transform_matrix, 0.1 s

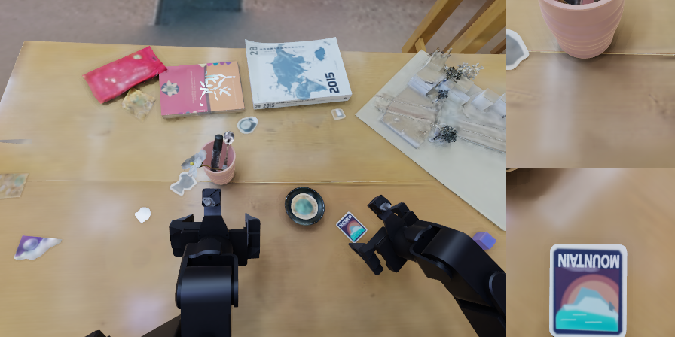R 359 -170 52, 32 28 -91, 64 -77 -1, 95. L 382 149 131, 64 0 -77, -1 -100 -1, 99. Camera 303 104 617, 35 -4 -94, -4 -100 3
right matrix: 0.696 0.642 0.321 0.359 0.580 -0.766 0.276 -0.170 0.424 -0.006 -0.906 0.052; gripper: 0.095
left matrix: 0.765 -0.012 0.643 0.382 -0.016 -1.000 0.000 0.149 0.643 -0.011 -0.766 0.131; gripper: 0.099

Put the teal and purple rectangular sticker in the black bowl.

right matrix: 0.693 0.648 0.316 0.361 0.583 -0.761 0.283 -0.169 0.424 -0.012 -0.906 0.052; gripper: 0.097
left matrix: 0.767 -0.004 0.642 0.380 -0.006 -1.000 0.002 0.151 0.642 -0.005 -0.767 0.130; gripper: 0.100
